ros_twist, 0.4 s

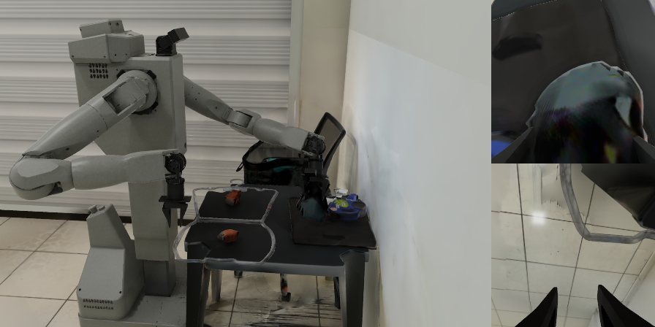R 212 -414 135, -1 -19 -98, 99 14 -4, 33. L 691 -89 108, -4 -50 -87, -97 24 -9, 68. Camera 589 -1689 830, -10 93 -34, 99 11 0

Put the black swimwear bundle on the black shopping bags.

right_twist: {linear: {x: 0.000, y: 0.000, z: 0.000}, angular: {x: 0.00, y: 0.00, z: 0.00}}
right_gripper: {position: 0.034}
left_twist: {linear: {x: 0.025, y: -0.106, z: -0.057}, angular: {x: 0.03, y: -0.02, z: 0.01}}
left_gripper: {position: 0.058}
